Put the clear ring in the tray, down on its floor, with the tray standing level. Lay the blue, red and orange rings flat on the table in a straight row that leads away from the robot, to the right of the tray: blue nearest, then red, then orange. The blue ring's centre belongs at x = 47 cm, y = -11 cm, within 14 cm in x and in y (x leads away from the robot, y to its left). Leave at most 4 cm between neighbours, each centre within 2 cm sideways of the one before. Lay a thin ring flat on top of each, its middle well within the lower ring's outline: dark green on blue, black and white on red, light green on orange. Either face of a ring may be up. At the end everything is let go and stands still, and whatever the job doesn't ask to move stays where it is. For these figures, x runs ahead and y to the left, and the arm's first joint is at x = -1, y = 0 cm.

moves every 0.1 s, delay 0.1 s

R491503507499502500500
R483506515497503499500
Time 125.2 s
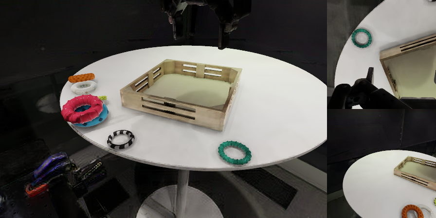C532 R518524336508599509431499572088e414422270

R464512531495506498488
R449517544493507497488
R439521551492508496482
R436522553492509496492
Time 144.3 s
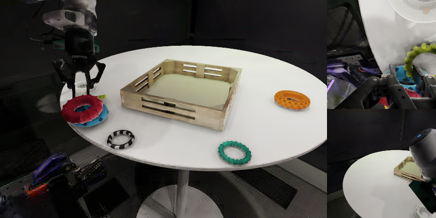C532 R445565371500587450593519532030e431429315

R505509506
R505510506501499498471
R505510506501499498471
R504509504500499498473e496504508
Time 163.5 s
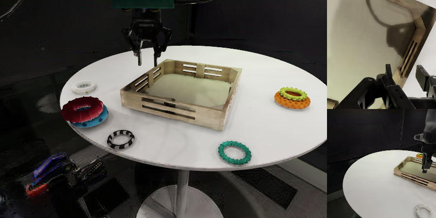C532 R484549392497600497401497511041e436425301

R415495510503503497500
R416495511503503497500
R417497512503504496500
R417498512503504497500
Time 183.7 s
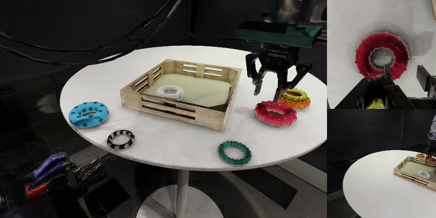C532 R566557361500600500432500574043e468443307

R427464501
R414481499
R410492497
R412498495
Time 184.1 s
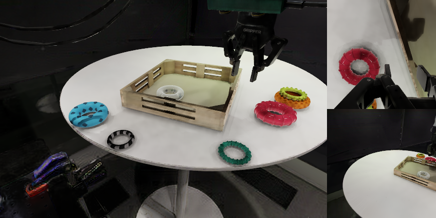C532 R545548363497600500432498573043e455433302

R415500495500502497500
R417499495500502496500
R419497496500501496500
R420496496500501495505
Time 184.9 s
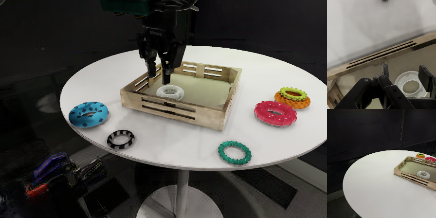C532 R493549362496600498432499573048e427422287

R423494501502502495500
R423494502503503496500
R423495503503503496500
R427506503503503496500
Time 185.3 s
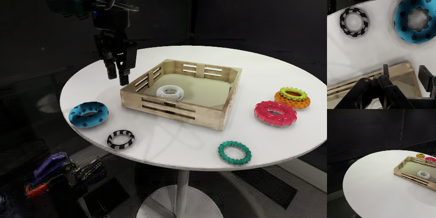C532 R468550362496600497431500573048e415421279

R430517504503503496500
R448521504503503496500
R464521505503503497500
R483512507503503498500
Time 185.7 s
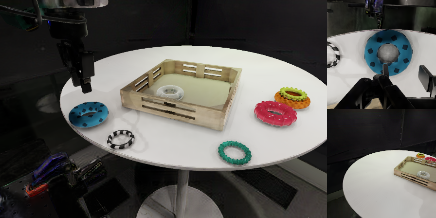C532 R448556360498600497432501573048e409422273

R494504509503503498500
R500499511503502498500
R501497512503502499500
R501497512502502499500
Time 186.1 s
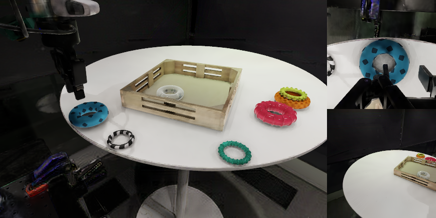C532 R447557360499600498432501573048e409422273

R501497512502502499500
R500497510
R500498509
R500499506
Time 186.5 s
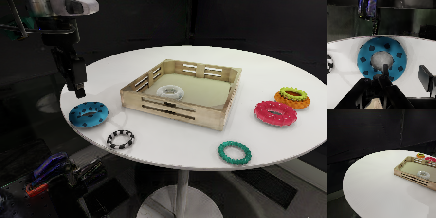C532 R447557362500600500433500574048e409422273

R501500504
R501501502
R501502501
hold
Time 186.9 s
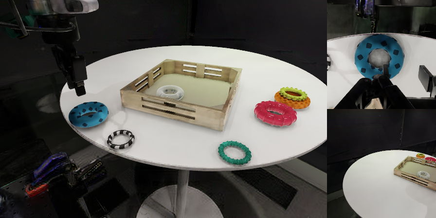C532 R447556363500600500433500574048e409422274

hold
hold
hold
hold
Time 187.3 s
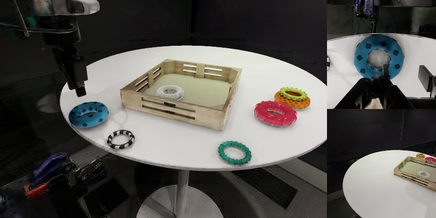C532 R447557363499600500434500575048e410421275

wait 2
R502511498
R503523496
R503531496
R502536494
R501533495
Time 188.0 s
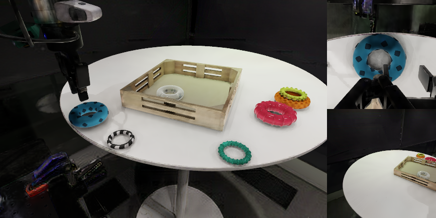C532 R448562363499600500434499575048e413421280

R500528496
R500520497
R500514497
R500508497
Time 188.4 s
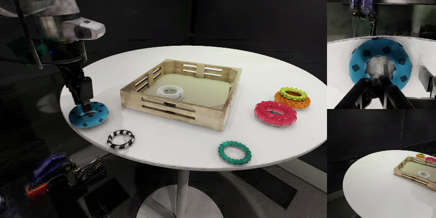C532 R448569363498600500433499575048e417421286

R501504497
R501502497
R501501497
R501502497500500498460
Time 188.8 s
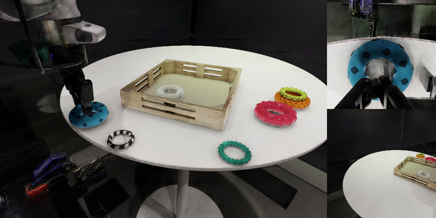C532 R448570363498600500433499575048e418421287

R501502497500500498460
R500502497500500498460
R500502497500500499464
R500493497500500500472
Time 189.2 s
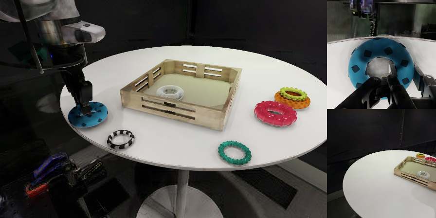C532 R448570363500600500433500574028e418421287

R500484497500500500473
R504470496500500500473
R507457495
R524442493500504501490
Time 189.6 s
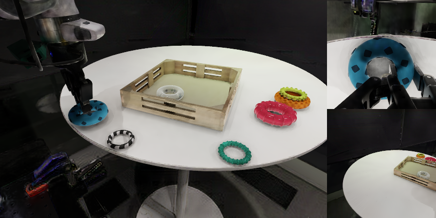C532 R449567362501600499434501575028e416421284

R538432492500507501490
R554436489501510502490
R565444486501511502490
R573462484500511502490
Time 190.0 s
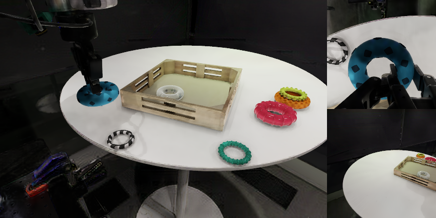C532 R464551360502600501443501582028e411421275

R578477483499511503490
R579488484498510503490
R581495486498510504490
R582499489498510505490
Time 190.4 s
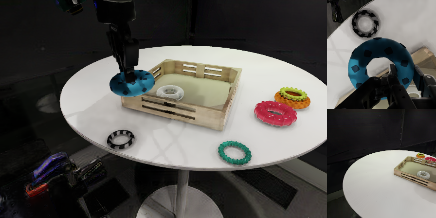C532 R487545354504600502456500590028e414421277

R584500490498511505490
R586500491498511504490
R586500491498511504490
R586500490498510504490
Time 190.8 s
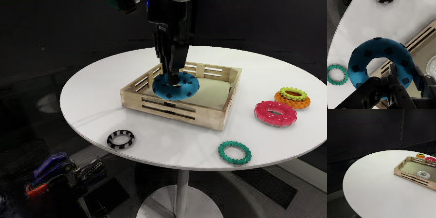C532 R512545350504600502470499595028e427422284

R587500490498511504490
R586505490498511504490
R586509490498511504490
R573531493498511504490
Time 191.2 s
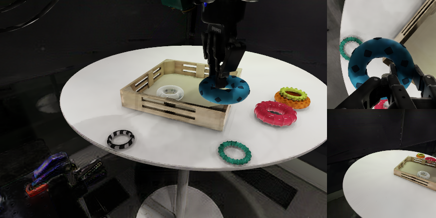C532 R537546345504600501484499599028e442425291

R560551496499512505490
R541553501499510505490
R529547506500508503490
R519527509501505502490
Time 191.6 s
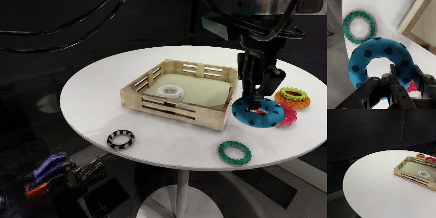C532 R551560342501600499494501600028e456432298

R512510509501503501490
R508498508
R506493506
R504493505
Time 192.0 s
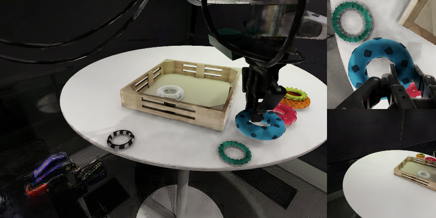C532 R553564343501600498496502600028e461435300

R502495505
R501496504
R499498502
R498499501
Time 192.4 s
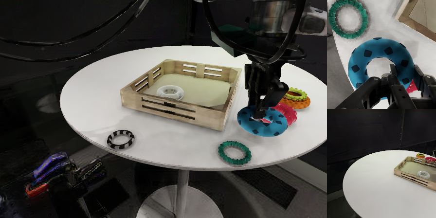C532 R554563344501600500498500600028e461435300

R498500500
hold
hold
hold
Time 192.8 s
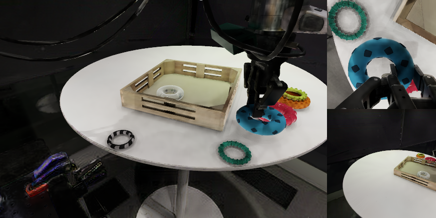C532 R554562344500600499497501600028e461435301

hold
hold
hold
hold
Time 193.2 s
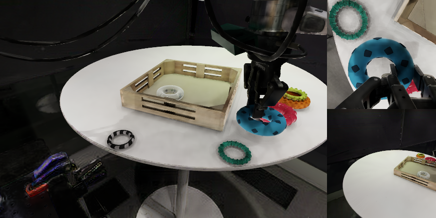C532 R554563344500600499497501600028e461435301

hold
R501508500
R502517501
R503521501
R504523501
R506518502
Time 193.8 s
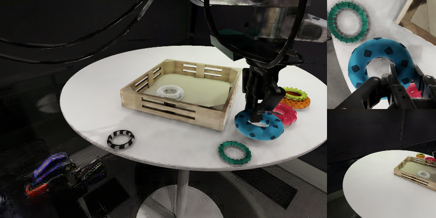C532 R553567344498600498496502600028e463437302

R506513502
R506509502502500497490
R506506502502500497490
R506506502502500497514
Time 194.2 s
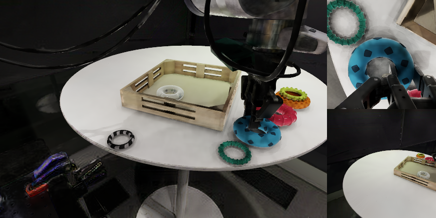C532 R553570344498600498496502600028e465438303

R505507501502500498514
R504507501502500498514
R505506501501500498508
R504494501
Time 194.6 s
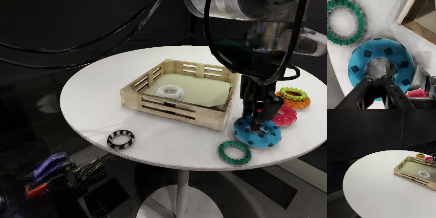C532 R553571344497600499496501600042e465439303

R504483500501500497500
R502468499
R499456497
R486457478501500499495
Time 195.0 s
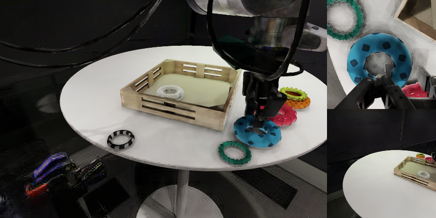C532 R555566345499600500496500600042e463437302

R475463461500500499495
R464476444500500500491
R455487435500500500495
R451497433500500500495
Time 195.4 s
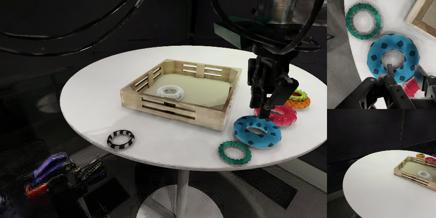C532 R551558334498600500497500600032e456432296

R451503435
R460508450501499497500
R469511464501499496500
R480507480500499496500
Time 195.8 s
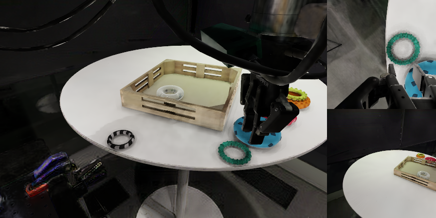C532 R540561318496600500497500600031e450427290

R487503491500499496500
R493499496500499496500
R496497497500499495500
R496496497500499495500
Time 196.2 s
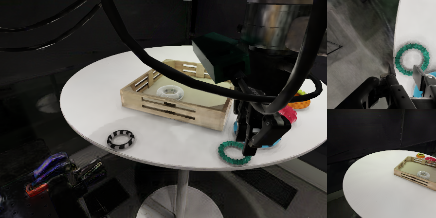C532 R538562316496600500498500600031e448426289

R496496497500499496500
R495496497500499497500
R496497497
R498498498
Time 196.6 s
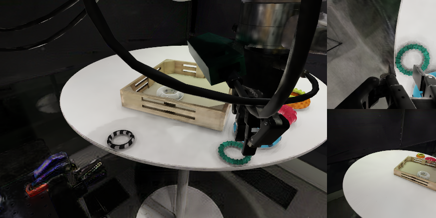C532 R537561315499600500496500600031e446426288

hold
hold
R502501501
R502502501
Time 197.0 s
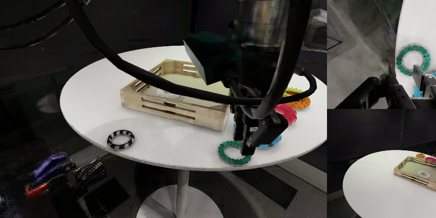C532 R537561315500600500496500600031e445425287

R502502501
R502502501
R502502501
R502502501
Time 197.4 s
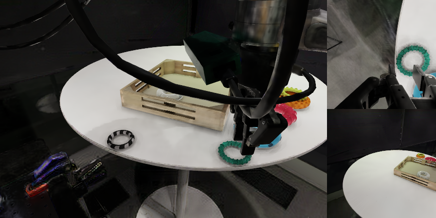C532 R537561315500600500496500600031e445425287

R502502500
R502502500
R502502500
R502501500
R502500501
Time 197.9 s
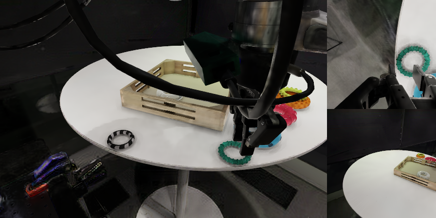C532 R536561315500600500496500600031e445425287

R502500501
hold
hold
hold
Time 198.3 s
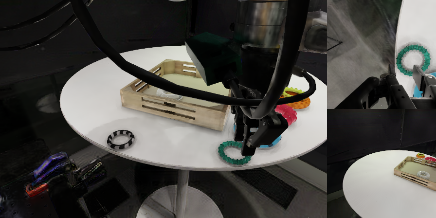C532 R537561315500600500496500600031e446426288

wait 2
R500511500
R500522500
R500528500
R499531499
R498524499
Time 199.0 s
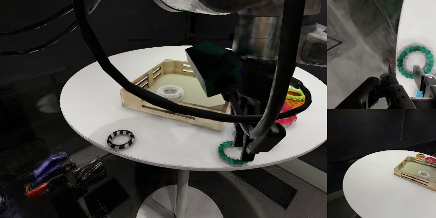C532 R538567315500600499496501600031e449427289

R498517500
R498509500
R498504501
R498501501
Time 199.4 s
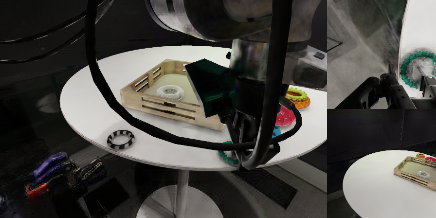C532 R537572315500600499496501600031e453429291

hold
hold
hold
R498501500501501500469
R498501500501501500469
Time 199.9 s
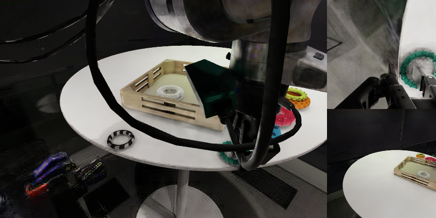C532 R538572315500600499496501600029e453429291

R497502500501500500472
R498501500501500500481
R498492500500500500488
R498482500500499500488
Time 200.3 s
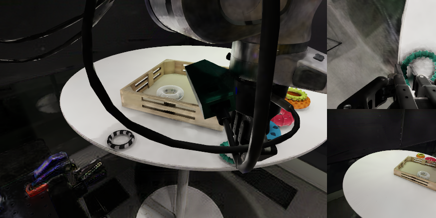C532 R538572315500600500497500600013e453429290

R499467500500499500488
R499454501
R512445512500493501490
R527441524499487502490
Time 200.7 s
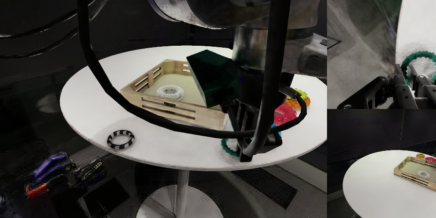C532 R539564316502600501497499600013e450427289

R543460536499481502490
R554483544498479502490
R543513534498481503490
R530536523498483504490
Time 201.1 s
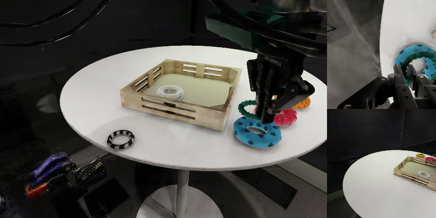C532 R551553327504600502481499598013e451428291

R516539511498488504490
R511530504498492503490
R509514502499495501490
R508502502500497500490
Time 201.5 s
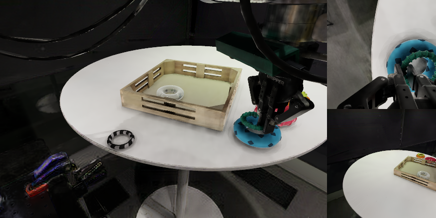C532 R554564329500600500473500596013e459433295

R507497502
R506496501
R505497501
R504497501
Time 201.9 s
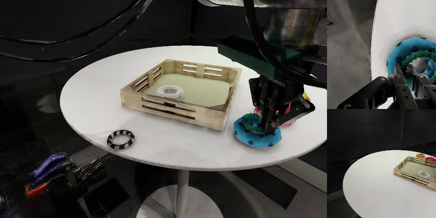C532 R555564330500600500473500596013e460434296

R503498500
R502499500
hold
hold
